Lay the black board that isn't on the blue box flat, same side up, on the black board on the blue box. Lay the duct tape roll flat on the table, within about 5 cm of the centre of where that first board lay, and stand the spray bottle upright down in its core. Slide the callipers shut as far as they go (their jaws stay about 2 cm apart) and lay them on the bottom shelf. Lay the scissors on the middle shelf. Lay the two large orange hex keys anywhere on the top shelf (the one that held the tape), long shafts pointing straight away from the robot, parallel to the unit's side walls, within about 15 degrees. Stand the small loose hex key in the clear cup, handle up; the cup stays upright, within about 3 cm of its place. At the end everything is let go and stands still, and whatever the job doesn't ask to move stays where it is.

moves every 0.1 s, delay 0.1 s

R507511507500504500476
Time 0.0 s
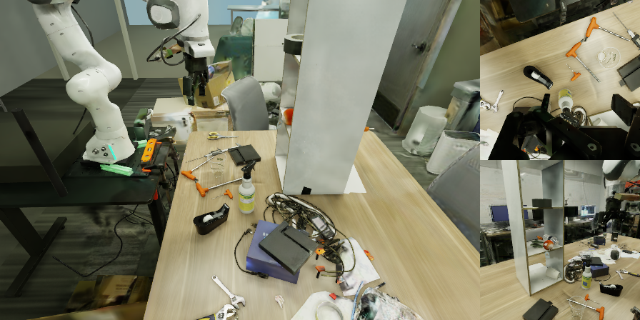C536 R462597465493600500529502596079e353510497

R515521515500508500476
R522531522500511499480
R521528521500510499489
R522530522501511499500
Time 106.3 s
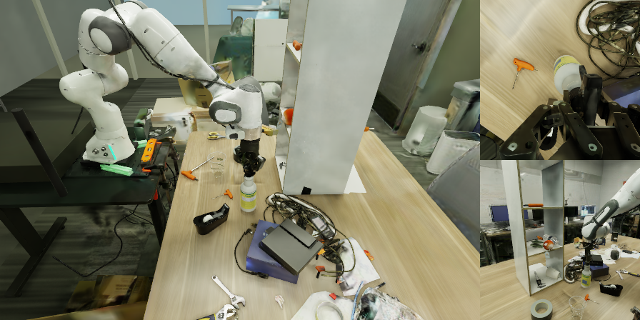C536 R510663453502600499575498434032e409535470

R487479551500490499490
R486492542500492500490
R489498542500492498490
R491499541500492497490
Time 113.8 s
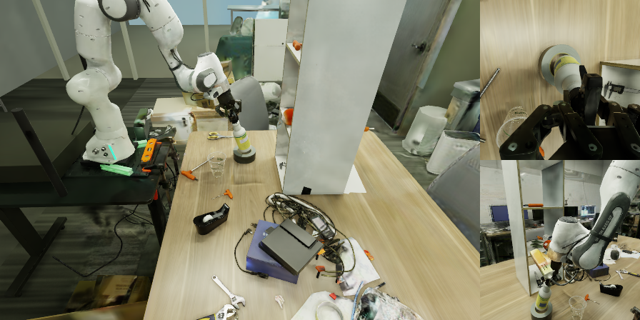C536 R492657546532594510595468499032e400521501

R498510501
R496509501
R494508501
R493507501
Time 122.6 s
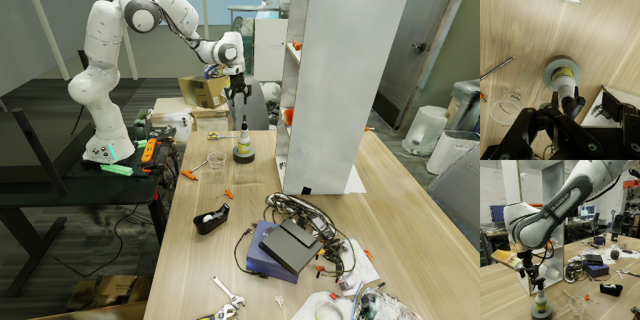C536 R498648570508599489592496539059e410529508

R492542526496471501500e519520516
R494547524497473501500
R497543517498478501500
R497544515498479500500
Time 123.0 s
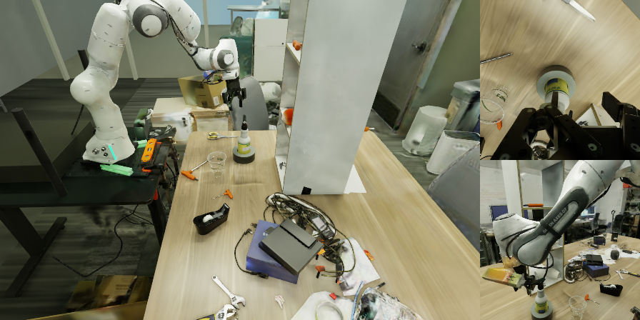C536 R493660578511599488577499564059e414533513

R498545515499478500500
R498541514499480499500
R494542517499478499500
R492543519498476498500
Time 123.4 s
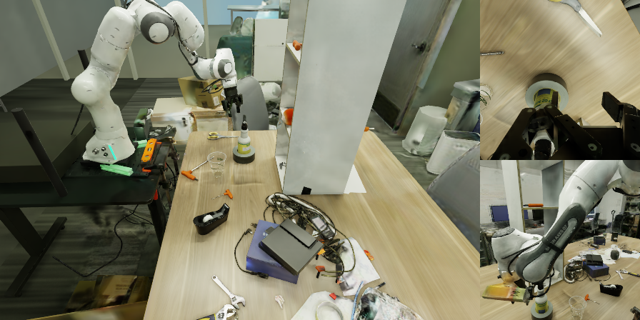C536 R491670583515598489563499578059e419539515

R493535516498480498500
R490535518498478498500
R489534521498476497500
R486535524498473495500
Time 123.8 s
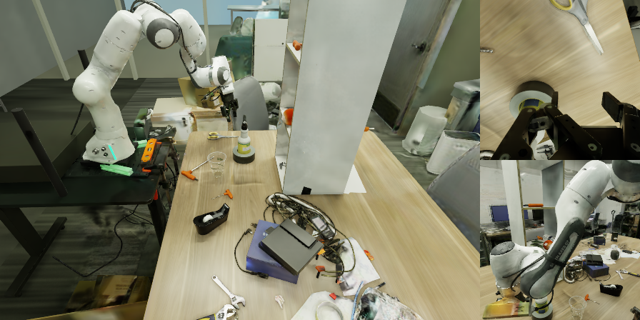C536 R487679588520598492545498589059e421543519

R483535526497472495500
R488528518498479496500
R489524517497480496500
R492519515498481496500
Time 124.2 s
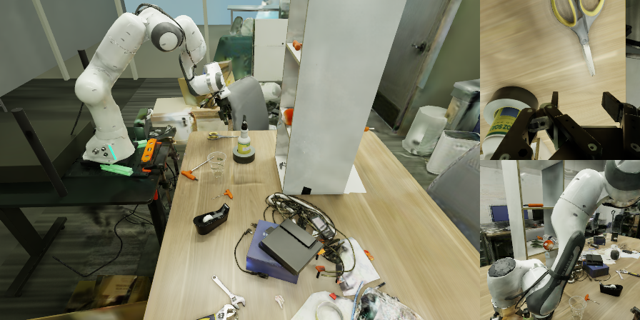C536 R482687595525597495526498596059e422546523

R492518514498482496500
R494515510498486497500e499507516
R495514509498488497500e498507516
R496512508498489497500
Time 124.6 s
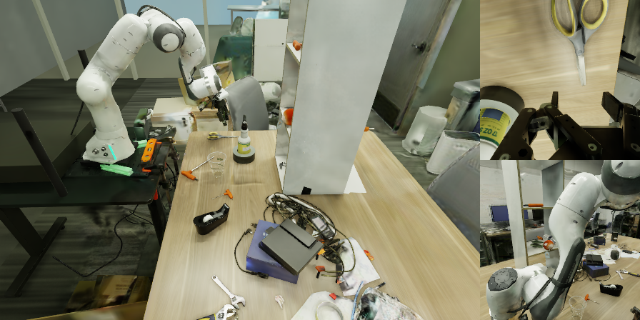C536 R479690599529596499512498599059e422548526

R496511508498489497500
R496511507498490498500
R497511506498491498500
R497512505498491498500
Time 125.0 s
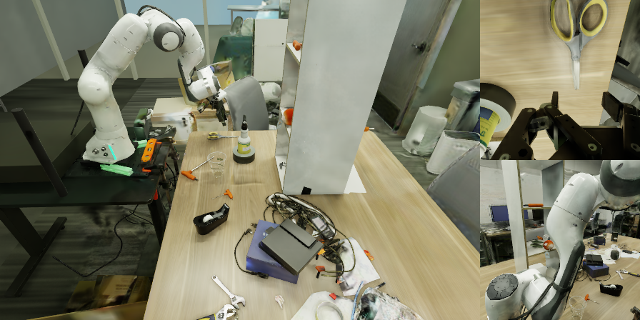C536 R476692602532595501502499600059e421549529

R498512505498491498500
R499511504498493498500
R501509503499495499500
R502508501499497499500
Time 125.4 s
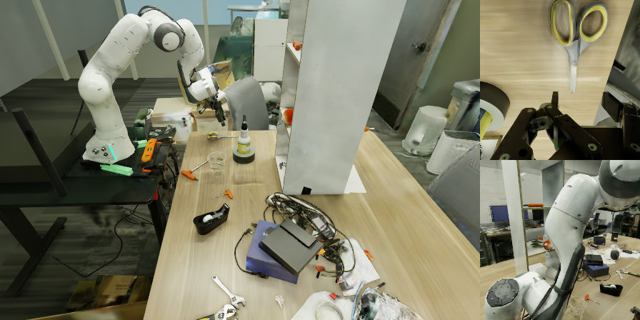C536 R475693603533594502497499600059e421549530

R504507500
R504507500
R504507500
R503506501
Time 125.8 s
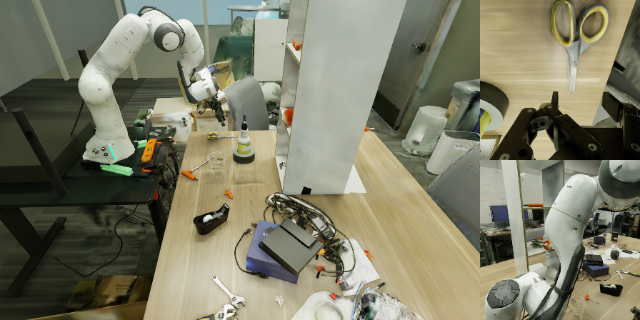C536 R475693603533594502496500600059e421549531

R503505502
R503503503
R503501502
R502500501
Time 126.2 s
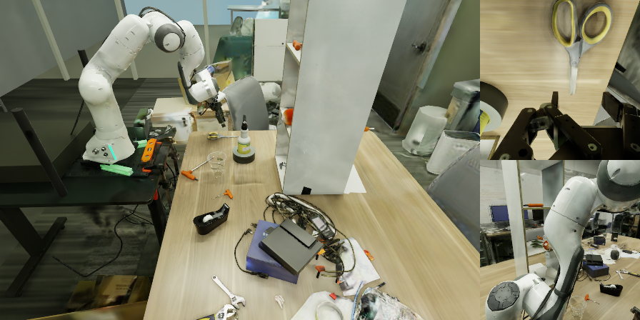C536 R475695603533594501495500600059e421550531

hold
hold
hold
hold
R496514499500499500487
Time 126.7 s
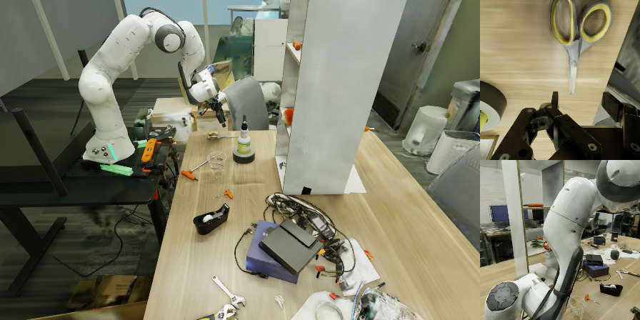C536 R476695604534594502494500600059e421551532

R494528499500498500487
R494529500500499500490
R493534501
R494532503
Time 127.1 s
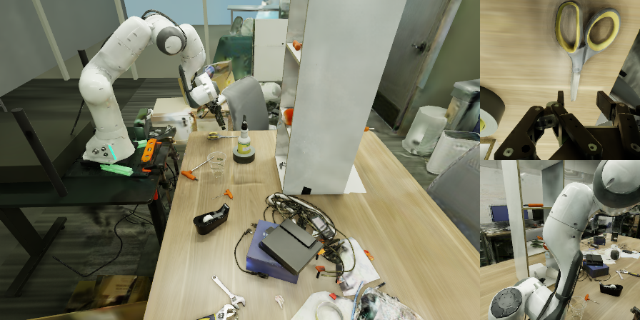C536 R474702602533594502491502600046e423555533

R496528504502501500500
R497523504
R499519504
R501516504
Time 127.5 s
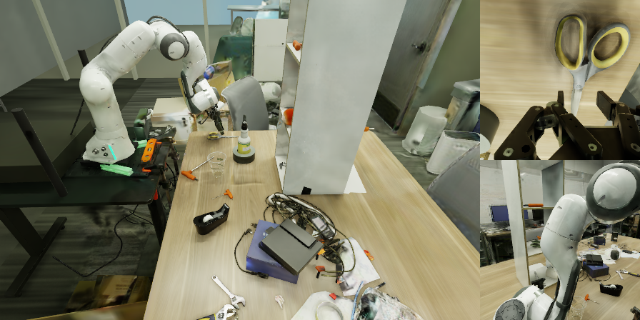C536 R472709603533594502490501599046e424560536

R502513504
R502512504
R501508503
R501508503
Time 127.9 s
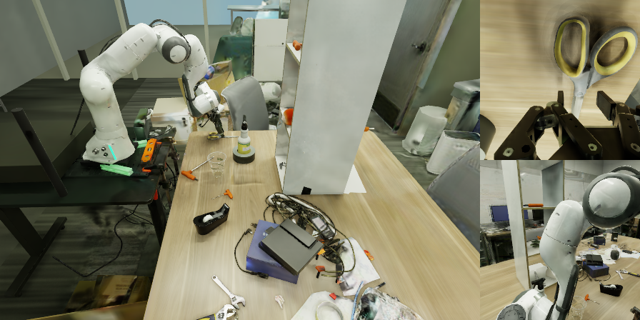C536 R472713603533594503490501599046e425563537

R500508503
R500509503
R500507503
R500505502
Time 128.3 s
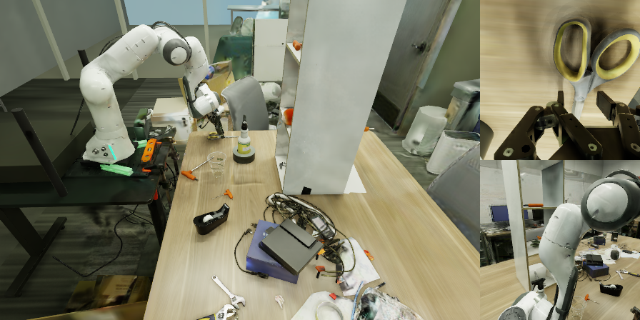C536 R472715603533594503490501599046e425565537

R501502502
R501501502
R501500502
R500500502
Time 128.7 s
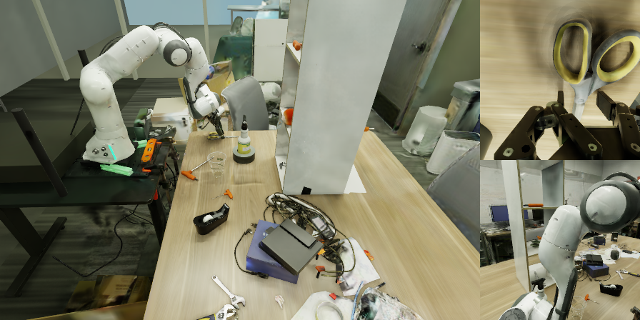C536 R472716603533594503490501599046e426566538

hold
hold
hold
hold
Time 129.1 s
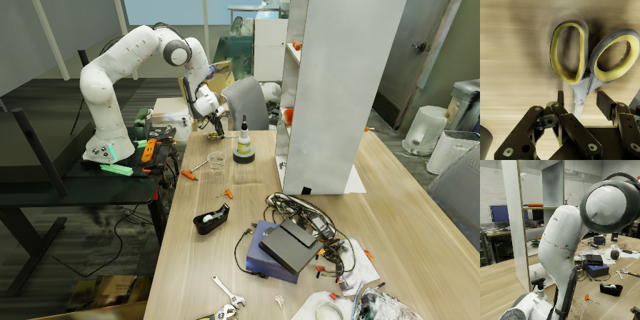C536 R472716603533594503492500600046e425566538

hold
hold
R500500500500500500460
R500500500500500500460
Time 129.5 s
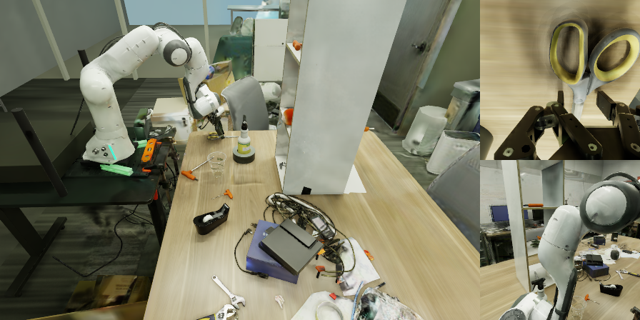C536 R472716603533594503492500600043e425566538

R500500500500500500460
R500500500500500500466
R501477498499500500475
R501455495499500500478
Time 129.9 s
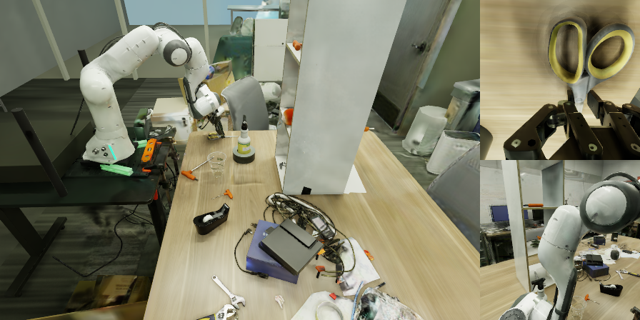C536 R473716604534594503492500600021e425564537

R505434486499500499478
R507419475499499499478
R502433472
R501435462
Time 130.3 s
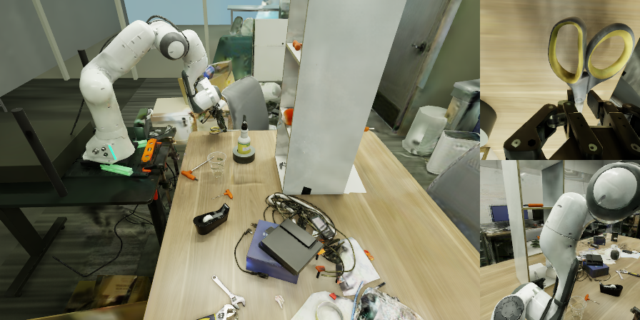C536 R478700603537593505492498600021e423556534

R499437456497499501490
R501433453497499502490
R503427450498499501490
R498442460
